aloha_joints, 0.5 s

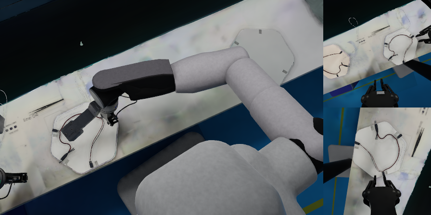R joints 54 11 -77 -83 -12 61 67, 369 76 57, 3 17 -99, 100 7 4, 26. L joints -126 74 144 -109 -90 68 -3, 336 368 153, 0 0 -100, -50 -86 0, 17. Camera 110 37 1093, 18 -12 -98, -56 -83 0
[-2.195, 1.294, 2.520, -1.903, -1.579, 1.188, -0.048, 0.24, 0.939, 0.189, -1.352, -1.442, -0.215, 1.073, 1.164, 0.37]

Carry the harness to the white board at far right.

[-2.195, 1.294, 2.520, -1.903, -1.579, 1.188, -0.048, 0.25, 1.186, 0.045, -1.581, -1.236, -0.100, 0.980, 1.287, 0.37]
